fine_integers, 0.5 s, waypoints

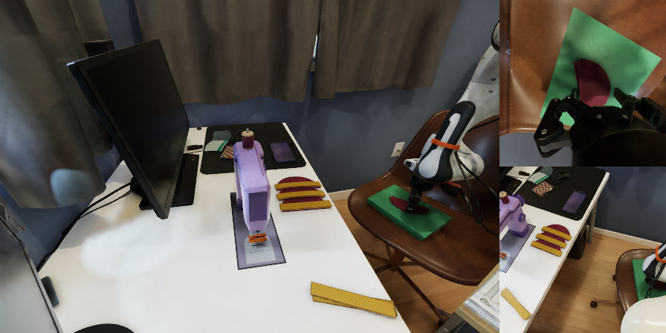R 378 -235 -221, 0 0 -100, -41 91 0, 89. Camera 98 691 460, 74 -39 -55, -48 -88 -2
37844,-23453,-22101,-6565,30666,35,8860

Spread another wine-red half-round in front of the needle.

37810,-23357,-21873,-6569,30688,26,8860
